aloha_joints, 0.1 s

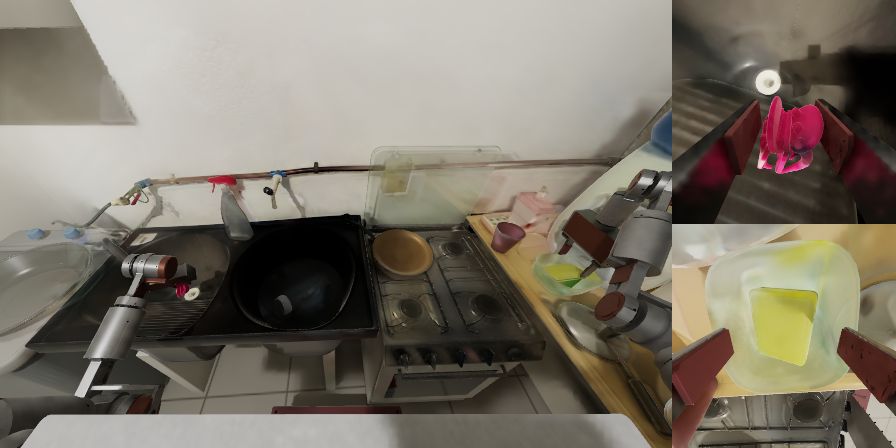R joints 153 -56 -69 -51 -12 113 46, 530 -767 172, -1 -14 -99, -100 0 1, 83. L joints -103 -80 90 -92 0 80 -20, 577 602 -9, 42 17 -89, 35 -94 -1, 40. Torso joints 124. Base. Camera 60 -1 753, 75 0 -66, 0 -100 0
[-1.804, -1.405, 1.564, -1.605, 0.002, 1.404, -0.350, 0.48, 2.667, -0.977, -1.213, -0.890, -0.204, 1.976, 0.795, 0.99, 0.124, 0.000, 0.000, 0.000]

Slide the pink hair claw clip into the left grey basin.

[-1.915, -1.385, 1.580, -1.324, -0.044, 1.290, -0.334, 0.41, 2.639, -0.980, -1.201, -0.884, -0.195, 1.945, 0.804, 1.00, 0.124, 0.000, 0.000, 0.000]
